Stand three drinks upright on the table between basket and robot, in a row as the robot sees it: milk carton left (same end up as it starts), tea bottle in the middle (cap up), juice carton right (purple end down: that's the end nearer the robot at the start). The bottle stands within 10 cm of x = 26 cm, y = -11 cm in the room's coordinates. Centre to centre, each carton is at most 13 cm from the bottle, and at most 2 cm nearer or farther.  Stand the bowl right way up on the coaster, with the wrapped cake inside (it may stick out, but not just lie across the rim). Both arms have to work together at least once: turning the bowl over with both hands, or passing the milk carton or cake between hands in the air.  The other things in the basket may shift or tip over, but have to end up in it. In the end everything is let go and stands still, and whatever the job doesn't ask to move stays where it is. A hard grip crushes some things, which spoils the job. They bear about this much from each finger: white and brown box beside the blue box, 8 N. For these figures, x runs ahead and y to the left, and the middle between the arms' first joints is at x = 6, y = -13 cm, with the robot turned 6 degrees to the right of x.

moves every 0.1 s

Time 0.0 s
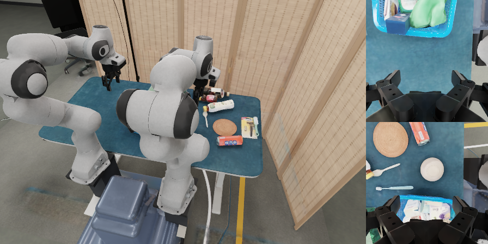C545 R522678466498600500468500405085e487594354 L403682503497600497469496405085e368593394

R514501502505502509460 L519506493500503500483
R528501504509503518460 L538513486500506500483
R543504503513504527463 L558520478500508499486
R543506503513504529471 L562522477500509499500
R540507501513504530480 L564522477500510499500
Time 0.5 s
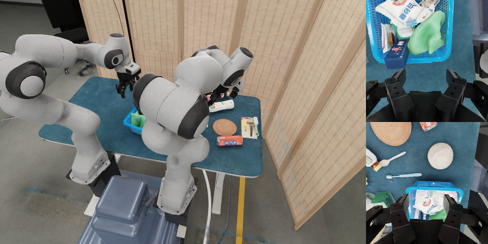C545 R539680466460590520460503408052e496591361 L427690494497600498455497411068e368592398

R539509496513503531488 L565522477500509499500
R537511492513503531500 L565521478500509499500
R538514489513503531500 L564521478500509499500
R532517486511502529500 L564521477500509499500
R522512491507501518500 L537512487500505499500
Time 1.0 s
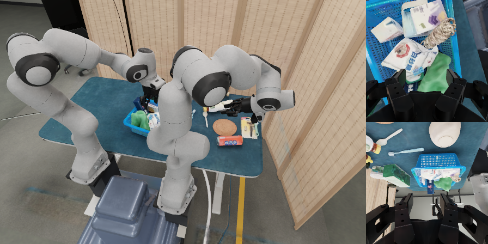C545 R556687460423550540453499412045e516589391 L459701482498600499440498420068e378587413

R517511491505500515500 L538512488500505500500
R512503494505500513500 L521505495500504500500
R523513480508501519500 L543515484500506500500
R515513486505500514500 L525509493500504500500
R519517482507501521500 L541513486500505499500
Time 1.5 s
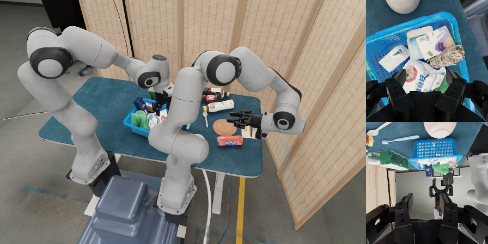C545 R563693453413522544454494412045e534604422 L475706476499600499433498426068e388587424

R520516478508500522500 L551516482500508499500
R526522469510501526500 L568523474500510499500
R520525472508500520500 L567525476500509500500
R512513483506498515500 L562520483501509500500
R506503492502497506500 L555517483501508500500
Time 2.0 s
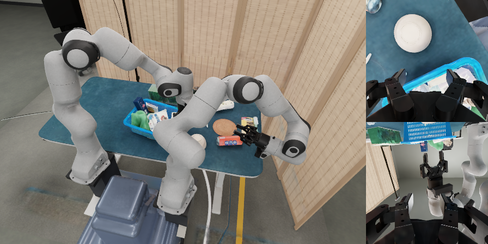C545 R571702441412484546456489411045e558628426 L507717464500600499421500439068e407593442

R503500496 L550516482500507501500
L539513488501506501500
L535510491501505500500
L518505495
L505502499
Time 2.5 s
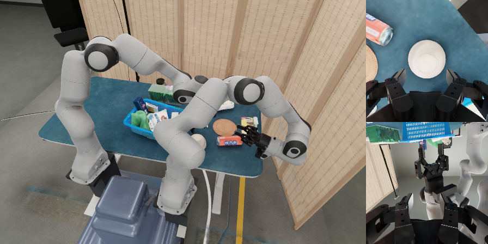C545 R572702440412484545456489411045e559629426 L524722458500600500416500446068e420602450

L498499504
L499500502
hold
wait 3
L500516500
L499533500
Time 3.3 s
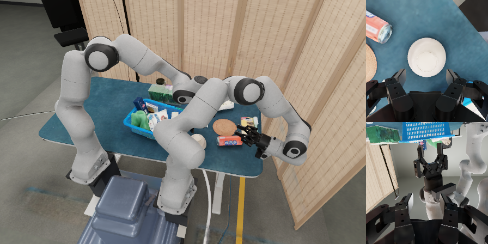C545 R572702440412484545456489411045e559629426 L523726458500600500416500446068e421602451

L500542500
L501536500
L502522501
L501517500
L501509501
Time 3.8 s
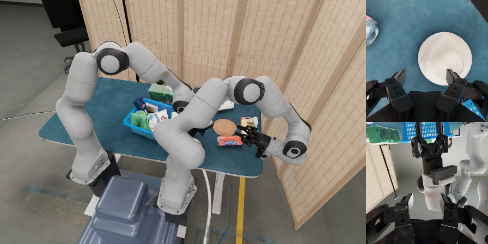C545 R572702440412484545456489411045e559629426 L523740458500600500416500446068e427608454

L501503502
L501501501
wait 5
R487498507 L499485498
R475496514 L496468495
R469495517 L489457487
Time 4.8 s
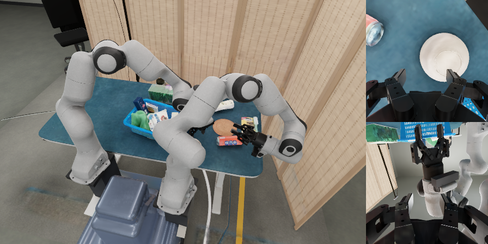C545 R566701444412483544457489410045e556626427 L522733457500600501416501446068e425605452

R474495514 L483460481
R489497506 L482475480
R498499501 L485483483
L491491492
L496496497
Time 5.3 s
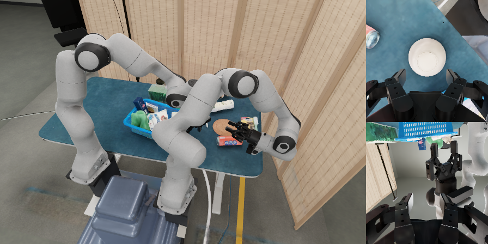C545 R561700446412484545457489411045e552622428 L516722450500600501416500446068e416597445

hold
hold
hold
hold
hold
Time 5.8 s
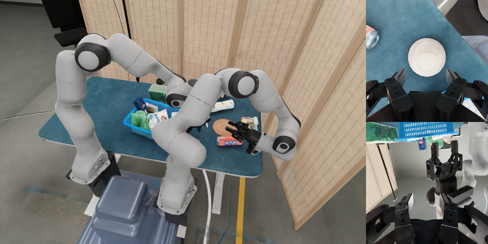C545 R561700446412484545456489411045e552622428 L516722450500600500416500446068e416597445

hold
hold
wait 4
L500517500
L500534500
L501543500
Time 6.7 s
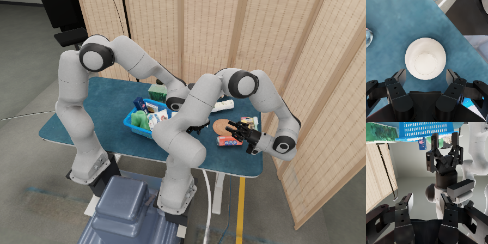C545 R561700446412484545456489411045e552622428 L515731449499600499416499446068e419600447

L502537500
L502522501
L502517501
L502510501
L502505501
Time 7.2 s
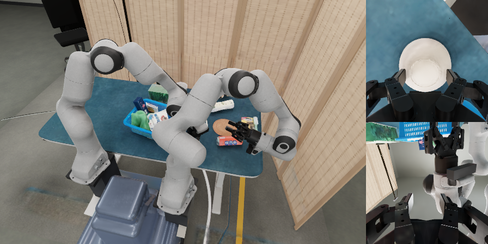C545 R561700446412484545456489411045e552622428 L516741449500600499416499446068e425605451

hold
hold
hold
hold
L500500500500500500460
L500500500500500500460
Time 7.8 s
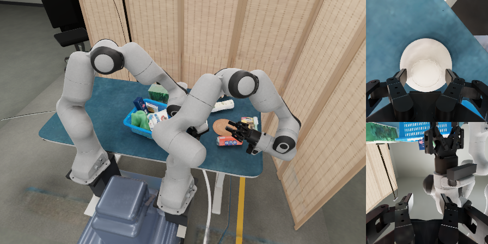C545 R561700446412484545456489411045e552622428 L516741450500600500416500446060e425604450

L500500500500500500460
L499501500500500500460
L498487501499500499460
L498469502499500498460
L496447509498500494460
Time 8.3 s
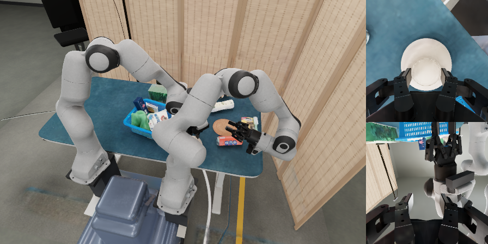C545 R561700446412484545456489411045e552622428 L516732451503600500416502446049e419601448

L492439513497500491490
L489442521494500485490
L490445525493500481490
L496452524492501479490
L500470512495501485490
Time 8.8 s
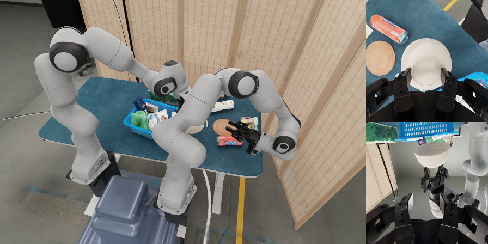C545 R561700446412484545456489411045e552622428 L514703462531594491420521444049e399589433

L505473512494501484490
L504480511496501487490
L509474518494500482490
L508486508496500488490
L516483514495501481490
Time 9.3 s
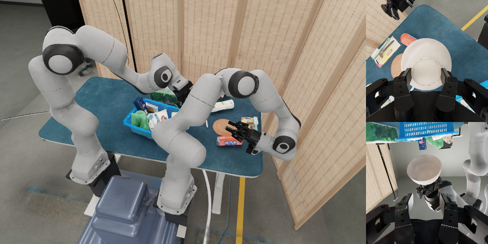C545 R561700446412484545456489411045e551621428 L518692469555582483427536442049e395588430

R487497507 L521485516494500479490
R474495513 L527484518493500476490
R469495516 L523495512494501482490
R475496513 L521496509496500485490
R490498505 L512497505498500491490
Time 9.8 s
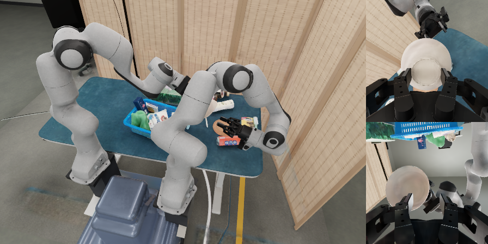C545 R550698452412484545457489411045e545615429 L528688475578558476441552438049e399589438

L504498501
R502500499
hold
hold
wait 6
R487497506
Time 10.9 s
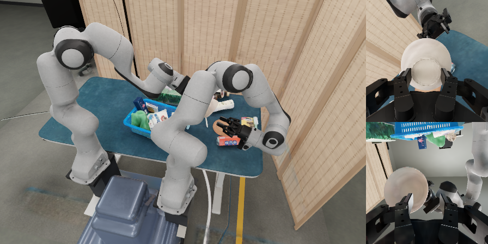C545 R550698452412484545456489411045e544614429 L529687475578557475442553438049e400589439

R474494513501499500500
R464492517
R467493517
R476495512
R481497508
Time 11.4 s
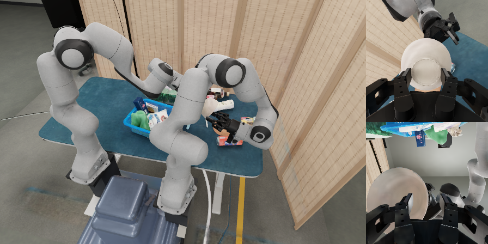C545 R535695459412483544457490410045e536607427 L529687475578557475442553438049e400589439

R490499505
R496499502
hold
hold
hold
hold
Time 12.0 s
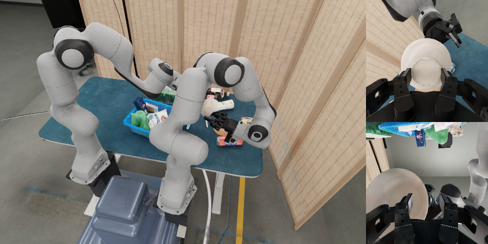C545 R534694460412483544457489410045e535606427 L529687475578557475442553438049e400589439

hold
hold
R500501500500500499460
R500500500500500499460
R500500500500500500460
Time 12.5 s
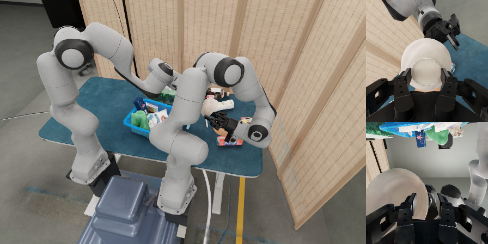C545 R534694460412484544457490410029e534605426 L529687475578557475442553438049e400589439

R500500499500500500466
R500501500501500500475
R500501500501500500484
R500500500500499500493
R500500500500499500494
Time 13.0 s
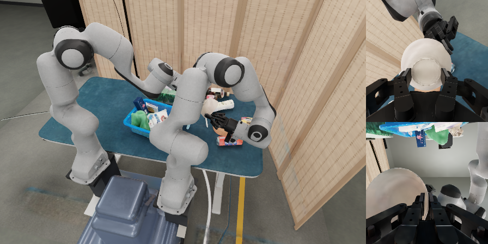C545 R533694460412484544457490410007e534605426 L529687475578557475442552438049e399589439

R500500500500500500494
R500500499500500500494
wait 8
R500496500497500492494 L499499502498500492490
R501492499495500484494 L498497502495500484490
R501485499491500474494 L497495502492500475490
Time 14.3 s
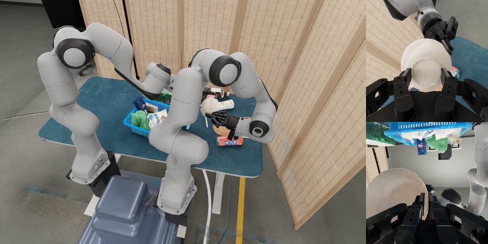C545 R534692460410500544456493410006e527599416 L529687475586543473450558435049e400590442

R501482499490500471494 L497494502491500471490
R501483499490501470494 L499496501491499469490
R502484499490501471494 L500497501491499470490
R501487498492501477494 L501498500493500476490
R501489499494501483494 L502498501495500482490
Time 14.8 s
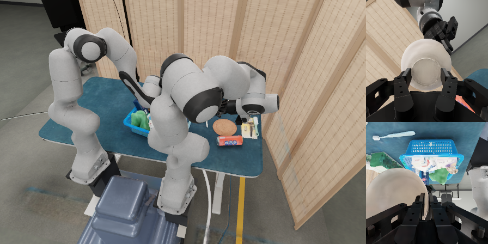C545 R536684459423549540455502411006e506588372 L529684475595492470481564425049e403596456

R500495500497501493494 L501500502498500492490
R499498500
R498498499
R499498499
R499498499
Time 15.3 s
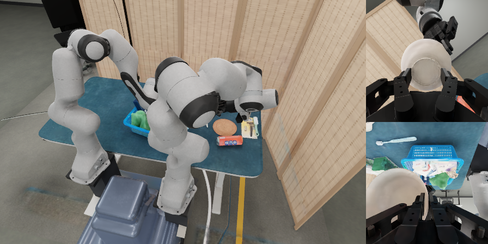C545 R536684459426554540454503411006e504588369 L529684475595488470484564425049e405598460

R499498499
R499498499
R499498499
R499498499 L500499501499499500519
R499498499 L500499501499499500519
R499498499 L500499501500499500519
R500498501 L500499500500500500513
